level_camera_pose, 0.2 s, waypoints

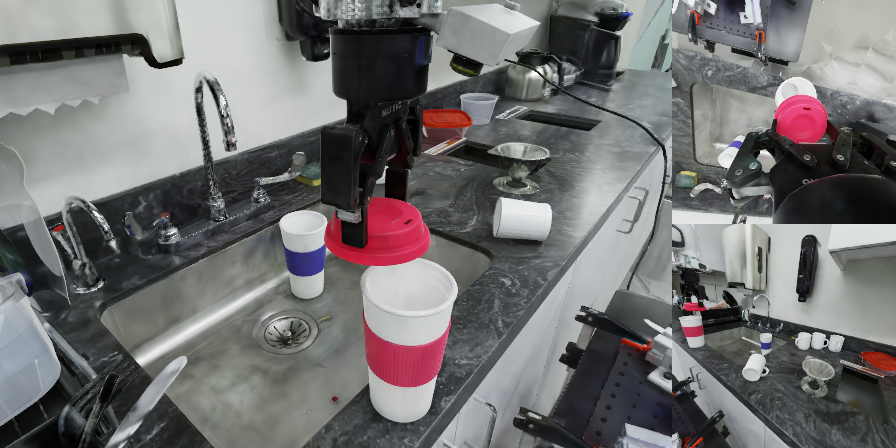R 32 193 347, 0 100 -4, -49 -4 -87, 81. Camera 410, -1 49 87, 100 2 0
R508548337500600496451496413081

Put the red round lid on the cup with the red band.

R511549337500600500446500416041
